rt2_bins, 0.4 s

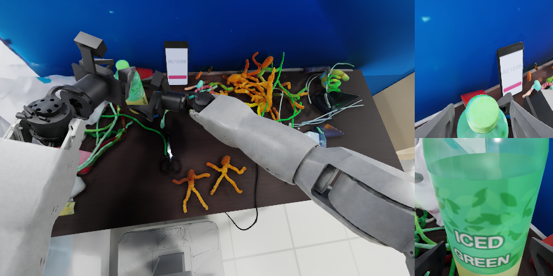R 611 40 73, 33 93 -15, 94 -34 -2, 84. L 609 50 202, 82 -43 -38, -46 -89 0, 55. Camera 272 -61 626, 31 -16 -94, -13 -98 13

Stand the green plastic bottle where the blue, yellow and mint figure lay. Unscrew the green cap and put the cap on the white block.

0 128 128 128 128 128 128 12 128 128 127 129 130 127 95
